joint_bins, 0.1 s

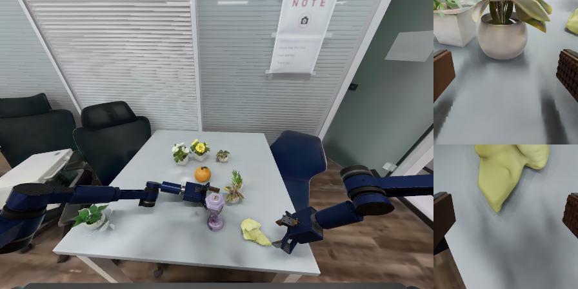R joints -18 13 -135 70 39 15, 287 -226 81, 23 38 -90, 89 -45 4, 75. L joints 35 72 -51 -12 -44 -48, 486 -16 32, 2 -95 -31, -100 -2 0, 75. Torso joints 30. Base. Camera 14 -1 668, 83 0 -55, 0 -100 0

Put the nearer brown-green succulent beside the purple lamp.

128 130 129 129 129 130 254 127 130 130 128 128 128 255 128 128 128 128
